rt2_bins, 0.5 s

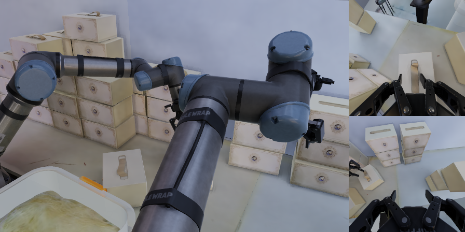R 373 -545 420, 48 -2 -88, -3 -100 1, 87. L 540 -151 197, -11 -40 -91, -60 75 -26, 56. Camera -316 -666 831, 72 51 -47, 58 -82 0

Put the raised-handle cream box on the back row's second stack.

0 128 128 128 128 128 128 1 127 127 93 128 129 128 209
